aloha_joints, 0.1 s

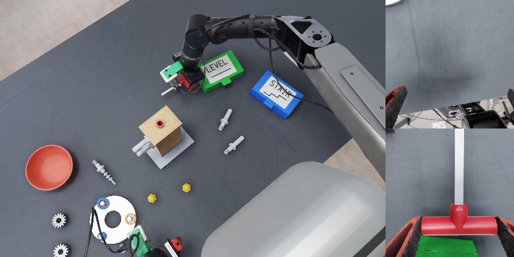R joints 26 157 -114 -3 -68 -41, 558 -183 56, 3 22 -97, 99 -10 1, 63. L joints -12 128 -21 36 87 -102, 193 182 112, 6 -22 -97, -7 -97 22, 100. Camera 222 61 919, 21 -17 -96, -63 -77 0
[-0.217, 2.237, -0.364, 0.635, 1.526, -1.772, 1.00, 0.456, 2.747, -1.988, -0.045, -1.192, -0.713, 0.63]

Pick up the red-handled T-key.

[-0.209, 2.177, -0.369, 0.671, 1.425, -1.675, 1.00, 0.483, 2.731, -1.941, -0.045, -1.218, -0.667, 0.48]
